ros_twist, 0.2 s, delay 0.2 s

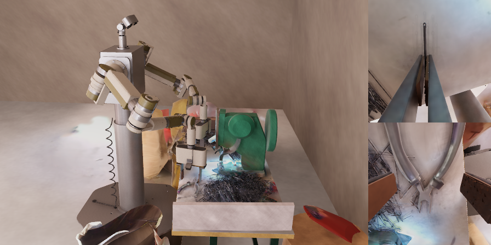R 396 -317 51, 0 0 -100, -97 23 0, 84. L 431 68 44, -1 0 -100, -39 -92 0, 2. Camera 522 -1837 901, -10 93 -34, 99 11 0

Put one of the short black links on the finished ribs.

right_twist: {linear: {x: 0.000, y: 0.000, z: 0.000}, angular: {x: 0.00, y: 0.00, z: 0.00}}
right_gripper: {position: 0.084}
left_twist: {linear: {x: 0.001, y: 0.254, z: -0.009}, angular: {x: 0.15, y: 0.15, z: -1.00}}
left_gripper: {position: 0.000}
